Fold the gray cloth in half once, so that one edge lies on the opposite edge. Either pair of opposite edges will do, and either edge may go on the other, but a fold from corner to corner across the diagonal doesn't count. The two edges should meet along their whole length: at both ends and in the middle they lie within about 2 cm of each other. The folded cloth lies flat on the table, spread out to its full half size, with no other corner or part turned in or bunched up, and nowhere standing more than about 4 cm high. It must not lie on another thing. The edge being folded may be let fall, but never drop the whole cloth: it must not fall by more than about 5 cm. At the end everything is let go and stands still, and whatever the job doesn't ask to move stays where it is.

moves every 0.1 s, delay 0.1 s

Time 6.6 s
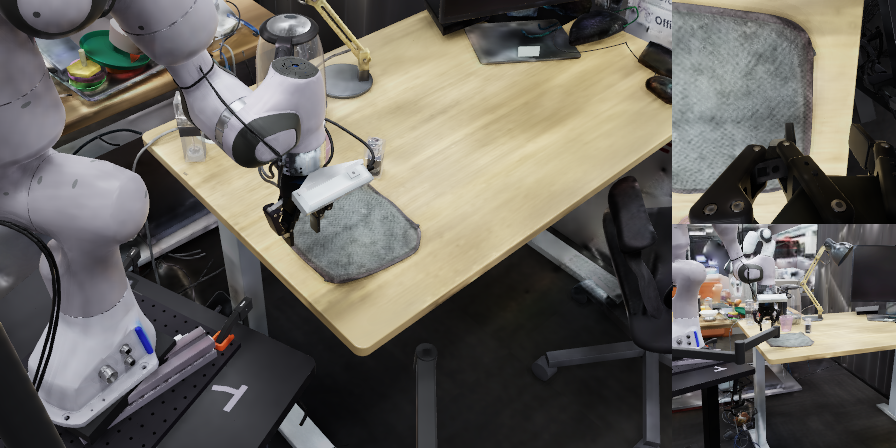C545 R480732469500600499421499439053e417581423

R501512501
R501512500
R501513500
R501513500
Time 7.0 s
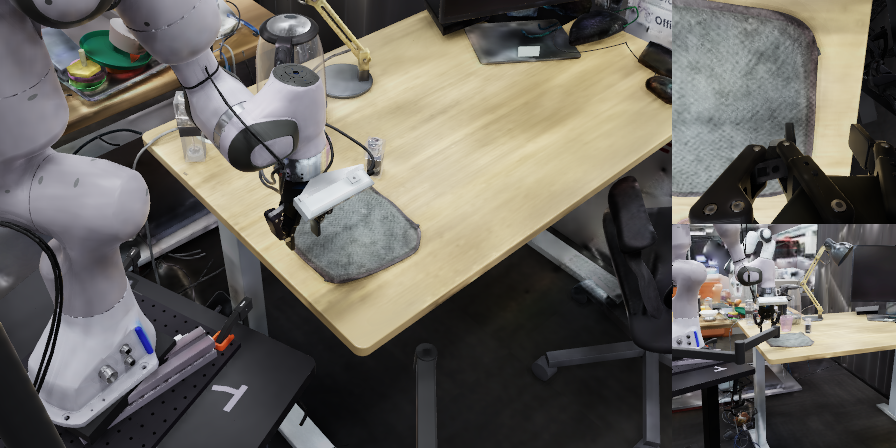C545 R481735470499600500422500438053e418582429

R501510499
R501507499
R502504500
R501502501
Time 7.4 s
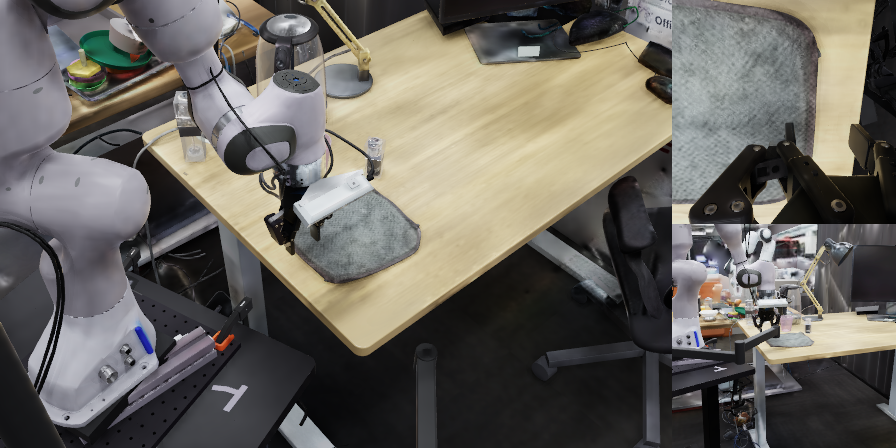C545 R480738469500600500422499438053e419582433

R501501502
R501501502
R501501501
hold
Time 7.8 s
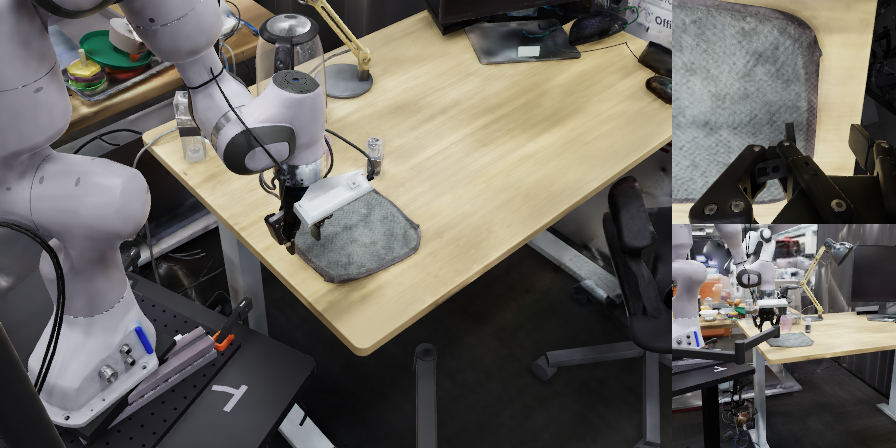C545 R481738470500600500422500438053e419582433

hold
hold
hold
hold
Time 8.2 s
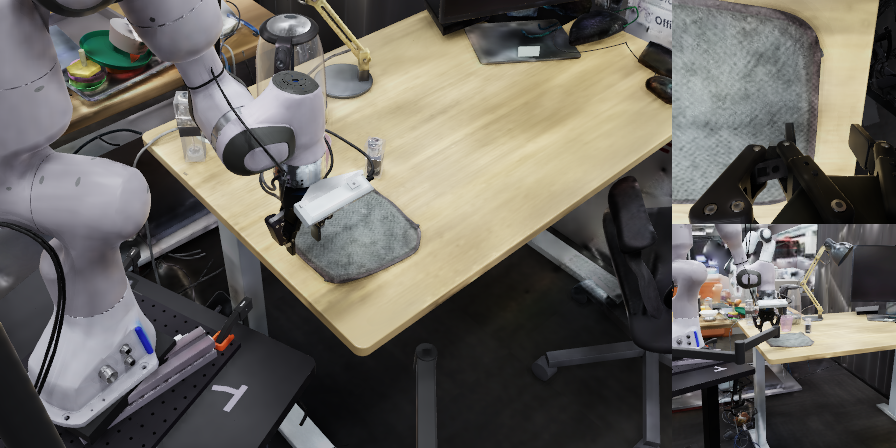C545 R481738470500600500422500438053e419583434

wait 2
R501503501
R501506502
R502508502
R502508501
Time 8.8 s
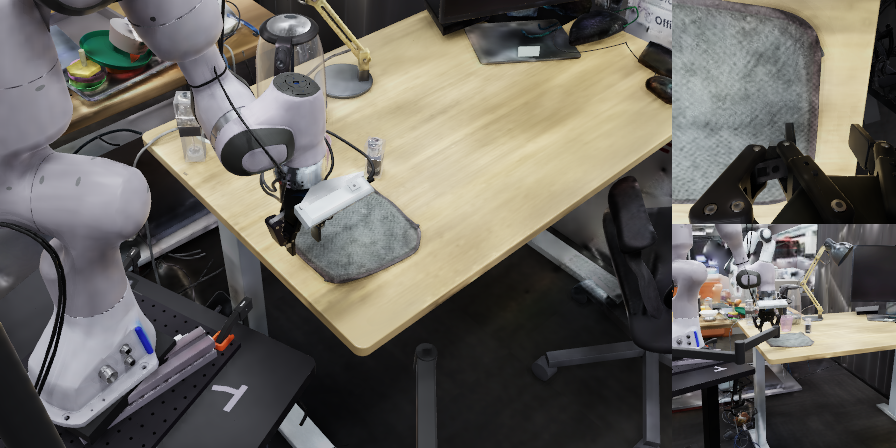C545 R481739470500600501422501438053e419583435

R502509502
R502509503
R503509503
R504509502
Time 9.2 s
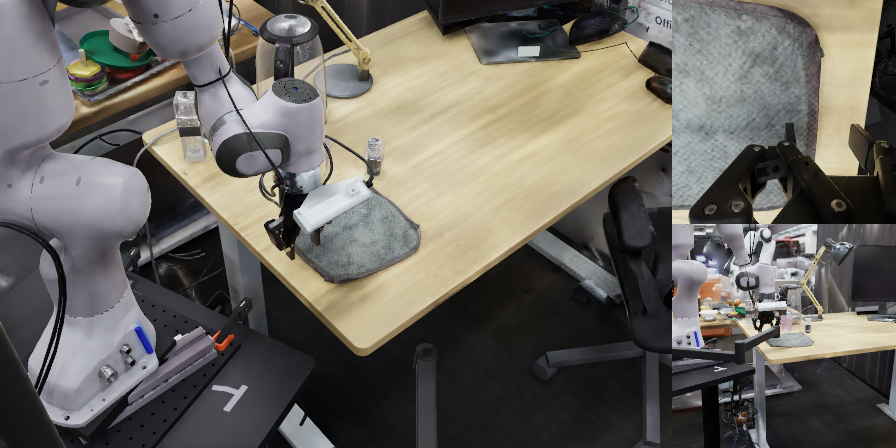C545 R480741470500600501422501438053e419584439

R504510501
R505509501
R505509500
R505509501
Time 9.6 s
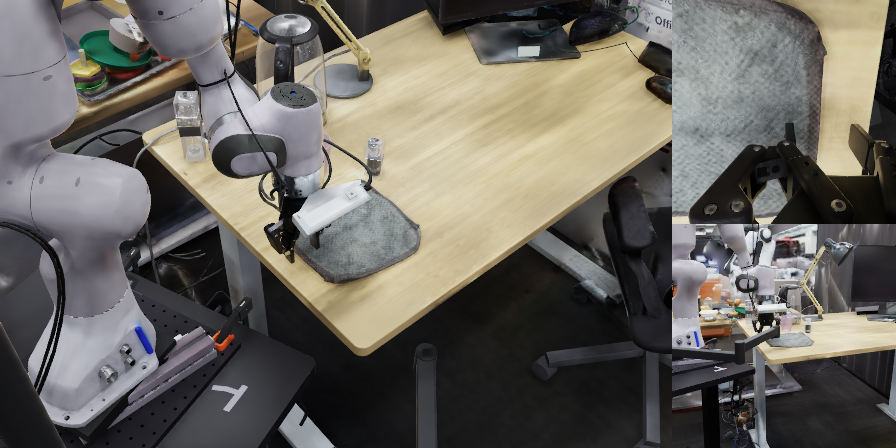C545 R480744470500600501422501438053e420585444

R505509501
R504509501
R504510502
R504509502
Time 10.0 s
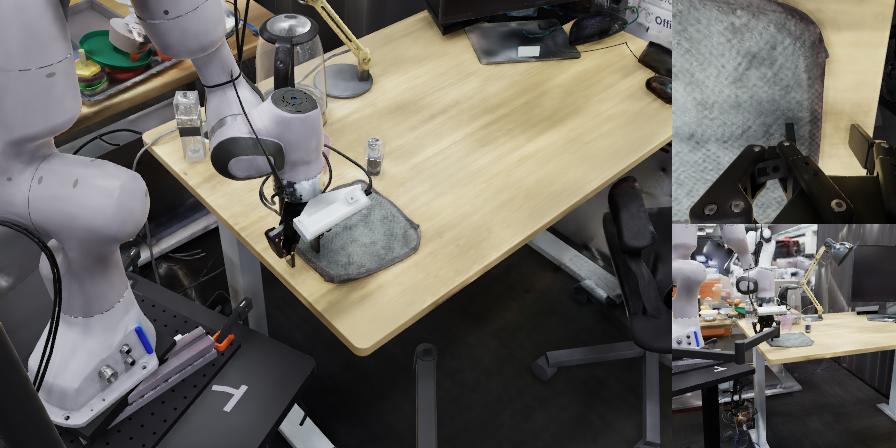C545 R480746470500600500422501438053e421587448

R504510502
R504510502
R500500500500500500500
R500500500
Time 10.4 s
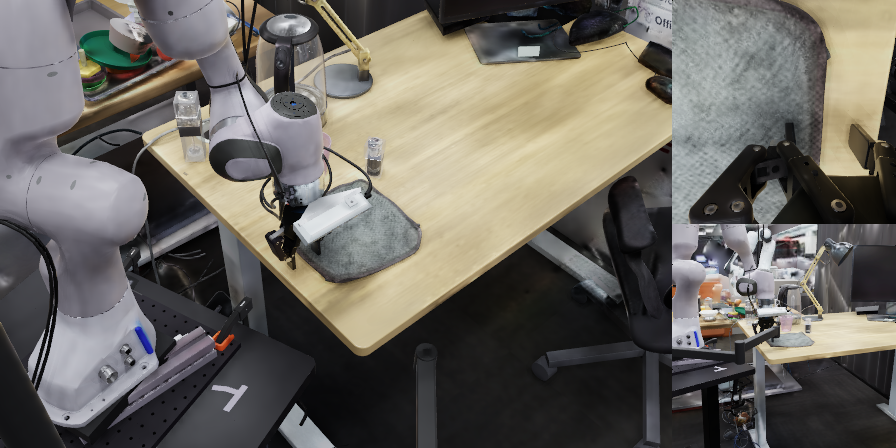C545 R480748470501600501422502438053e422588450

hold
hold
R499500500500500500460
R499500500500500500460
